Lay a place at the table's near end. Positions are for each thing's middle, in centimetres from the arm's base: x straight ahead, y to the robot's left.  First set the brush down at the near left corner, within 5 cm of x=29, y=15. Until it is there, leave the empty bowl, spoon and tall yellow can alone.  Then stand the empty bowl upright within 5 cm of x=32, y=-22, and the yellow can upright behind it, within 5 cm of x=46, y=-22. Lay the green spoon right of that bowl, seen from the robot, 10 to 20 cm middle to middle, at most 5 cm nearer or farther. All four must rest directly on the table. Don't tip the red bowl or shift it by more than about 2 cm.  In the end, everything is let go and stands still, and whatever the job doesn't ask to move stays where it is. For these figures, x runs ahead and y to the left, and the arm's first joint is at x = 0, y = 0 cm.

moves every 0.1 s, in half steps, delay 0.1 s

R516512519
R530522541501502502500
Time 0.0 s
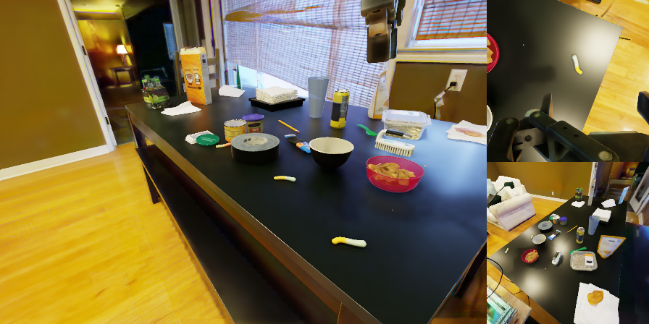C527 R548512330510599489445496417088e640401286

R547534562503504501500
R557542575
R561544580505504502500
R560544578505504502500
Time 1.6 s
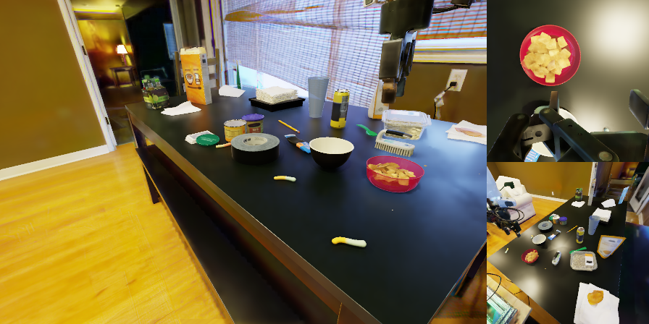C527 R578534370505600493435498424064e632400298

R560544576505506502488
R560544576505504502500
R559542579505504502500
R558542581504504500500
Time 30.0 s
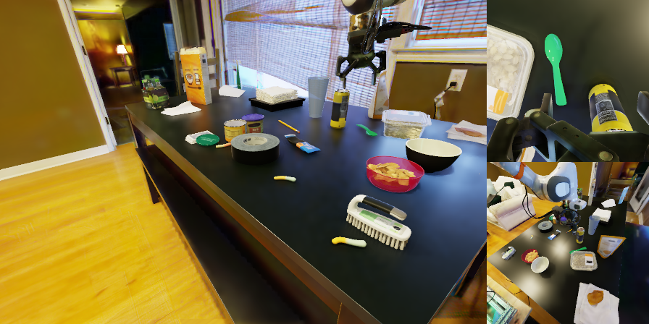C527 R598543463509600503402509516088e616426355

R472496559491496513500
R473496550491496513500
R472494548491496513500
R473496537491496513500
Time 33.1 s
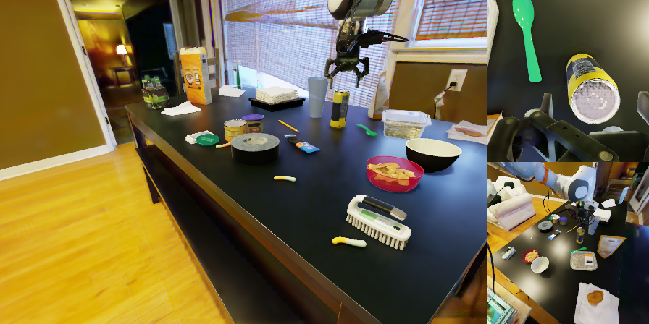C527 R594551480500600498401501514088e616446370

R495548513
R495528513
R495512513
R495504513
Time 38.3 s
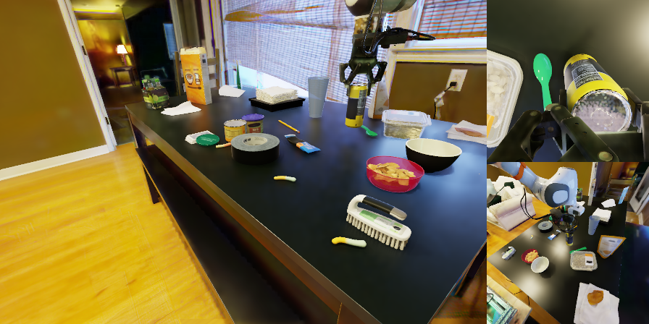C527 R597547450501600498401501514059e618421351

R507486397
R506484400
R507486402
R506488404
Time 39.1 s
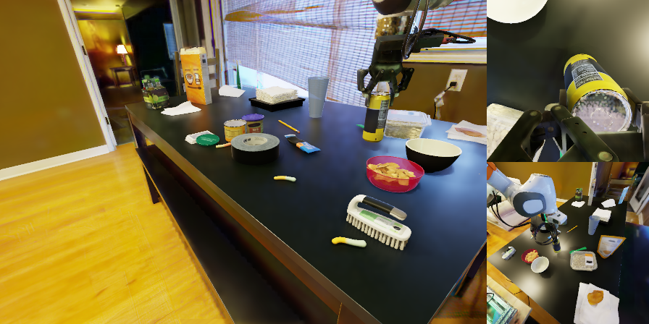C527 R600551423501600498401501514059e621410337

R495512485
R493512499
R492510506
R492508511
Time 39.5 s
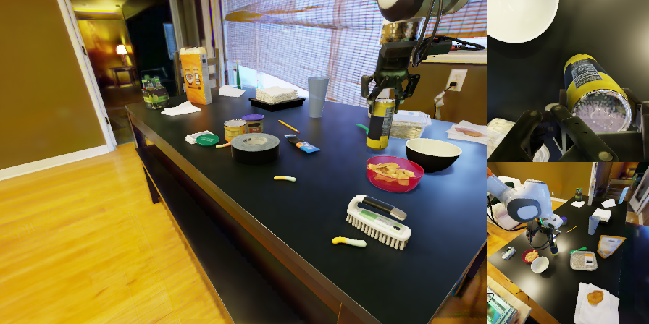C527 R601554419501600498401501514059e621410336

R492510515
R491512518
R489514518
R487512519
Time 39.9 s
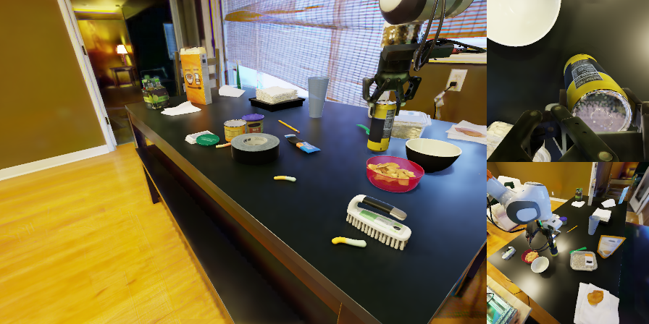C527 R601555418501600499401501514059e621410336

R487508519
R487504519
R488502521
R488500521
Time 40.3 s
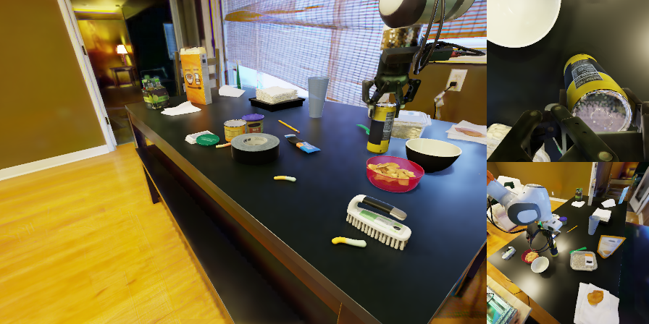C527 R601556418501600499401501514059e621410337

R489502518
R492502517
R494504511
R499504507500500500530
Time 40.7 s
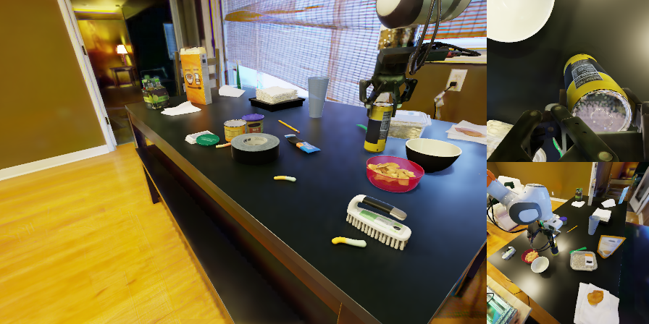C527 R600556420500600500401500514059e620411338

R501504502500500500530
R502502499500500500530
R503502496500500500522
R503504492500500500512
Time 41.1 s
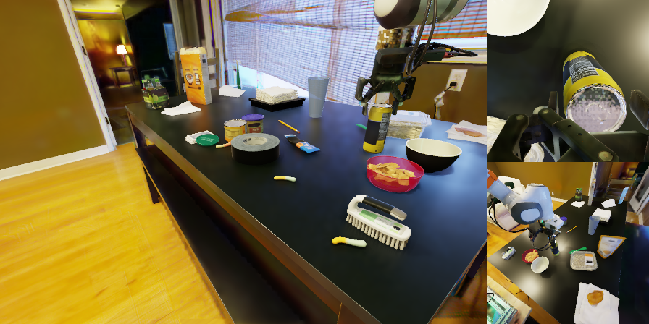C527 R599556422500600500401500514086e620411339

R503504492
R503504492
R503504492
R502502495
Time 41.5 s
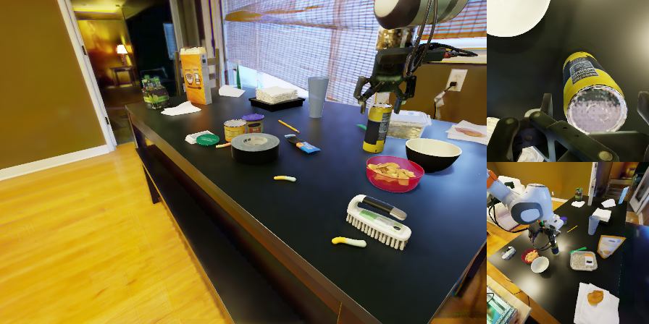C527 R600556421500600500401500514088e620411339

R503502496
hold
hold
hold
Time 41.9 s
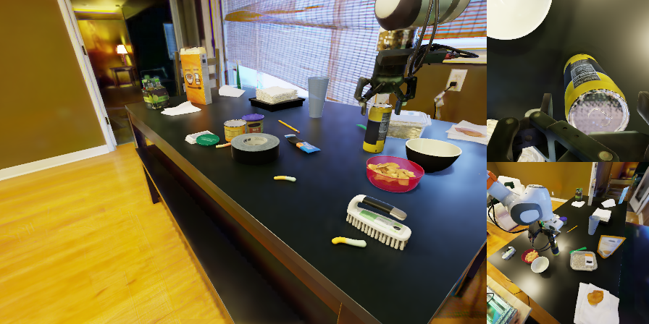C527 R600557421500600500401500514088e620411338

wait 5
R497470499
R497444499
R500420504
R504404503
R511428524
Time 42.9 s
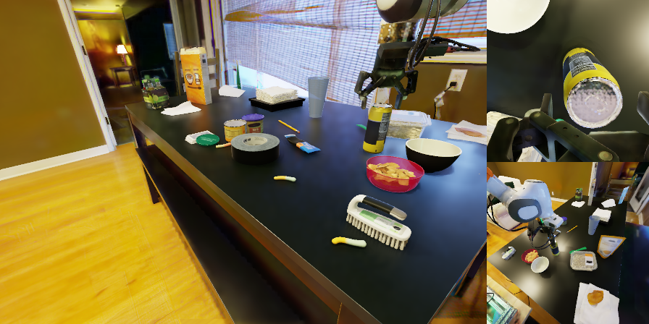C527 R600550422500600502401499514088e621409335

R517458547495498498500
R524498566495496498500
R527528576493494499500
R525548583493492499500
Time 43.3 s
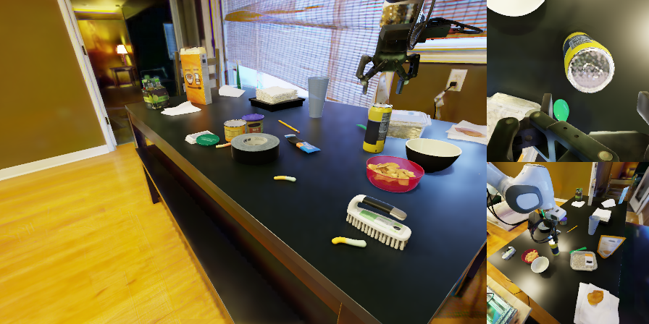C527 R602544429499600504401499515088e622409335

R523560587492492497500
R519562588493492499460
R517560589493492499460
R515558590493492499461
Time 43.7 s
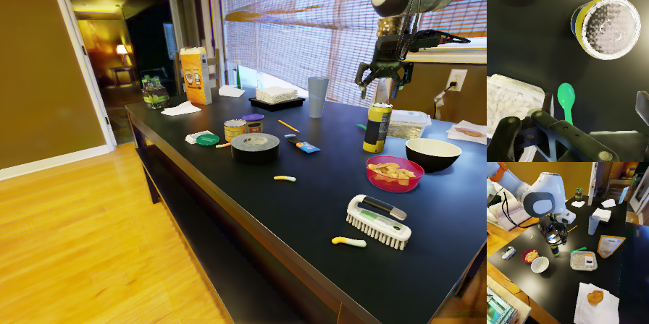C527 R606551440500600503401500513075e622415345

R515558590492492502472
R515558588492492502482
R515558588492492502492
R515558588494492501500
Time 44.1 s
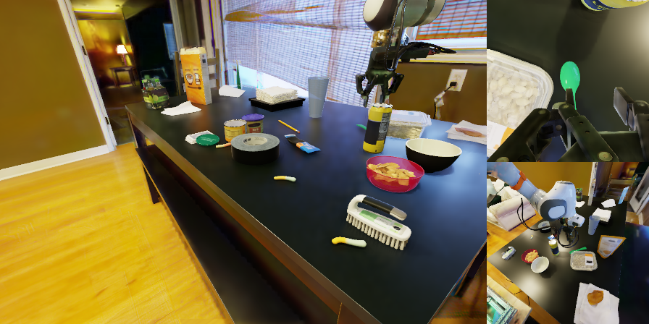C527 R609557452501600503401500511047e621424355

R513558589494492501500
R512560587492492502500
R512560587492492502500
R512558583492492502500
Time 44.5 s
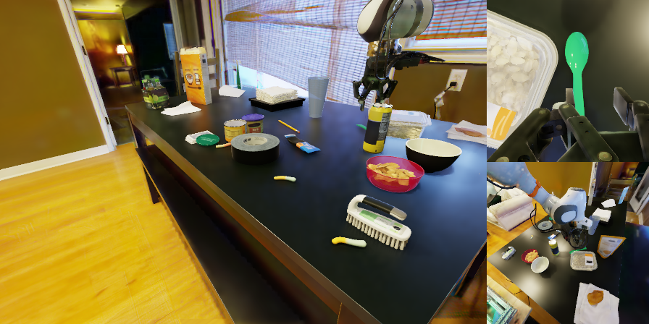C527 R613564464501600503400501509046e622434363

R509554575494492501500
R505548564495492503500
R499538545495494503500
R496532535495494503500
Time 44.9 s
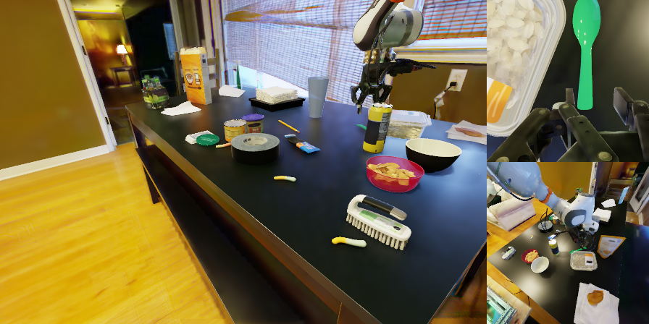C527 R615569473501600503400501508046e623443369

R496528529492494502500
R494524525492494502500
R495524522493494503500
R497524521495494503500
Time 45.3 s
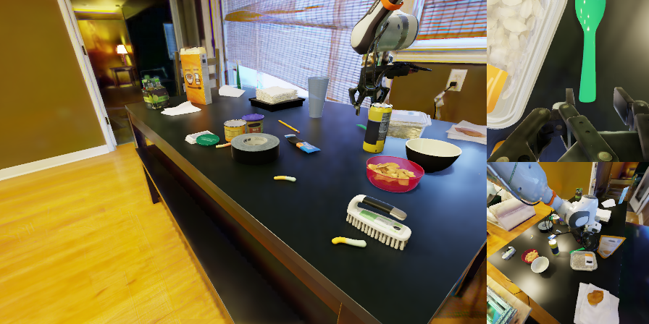C527 R616571477501600502400501507046e623448372

R498524519495494503500
R496524515495496503500
R495524513493496503500
R493520508492496502500
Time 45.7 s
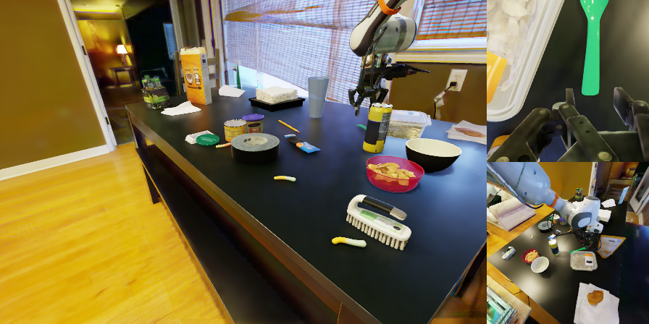C527 R617573480501600503400501507046e623451373

R491518504492494502500
R489514501495494503500
R490514498495494503500
R491512495495494503500
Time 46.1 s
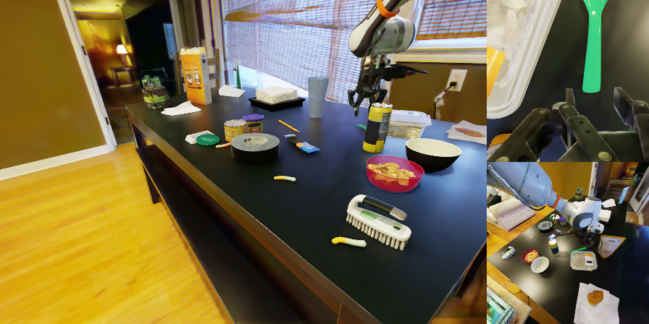C527 R617573481501600502400501507046e623453374

R491512495495496503500
R491512495495496503500
R493508499
R496504500
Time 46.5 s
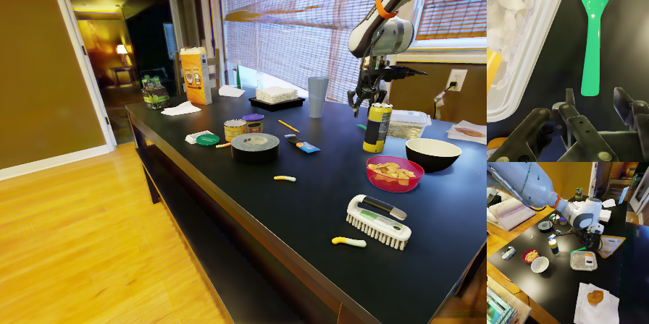C527 R616575480500600500400500505046e623454374

hold
hold
hold
hold
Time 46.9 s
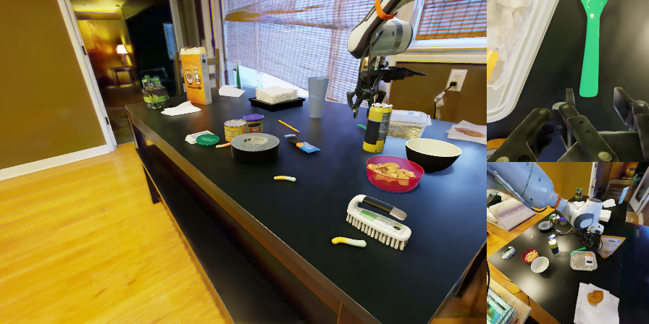C527 R616575481500600500400500505046e623456375

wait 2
R500520496499502498500
R500542496499504498500
R500550496
R501550502
R502534508504506498500
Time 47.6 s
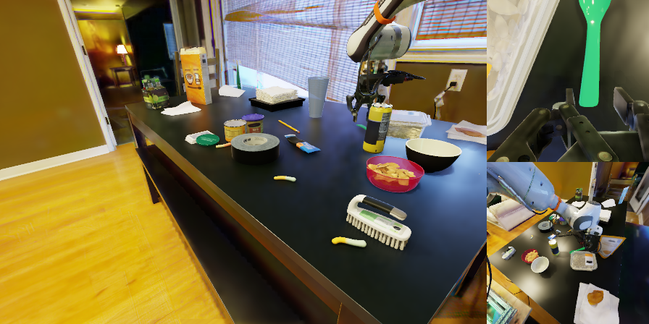C527 R615580479500600497400500505046e623457375

R502520514506506499500
R503508516506506499500
R503504516506504499500
R504504514505504497500
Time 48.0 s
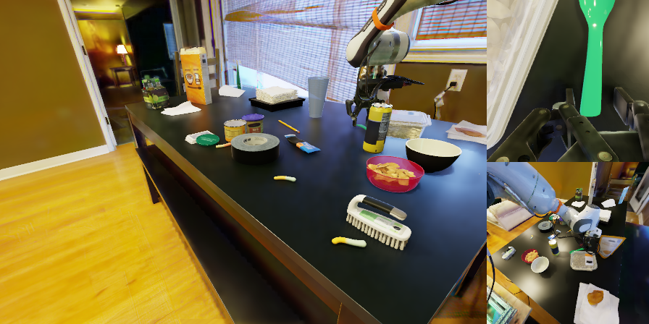C527 R615582479499600497400499505046e623460376

R504506514505504497500
R505506511505504497460
R503506507504502498460
R504504503503502496460
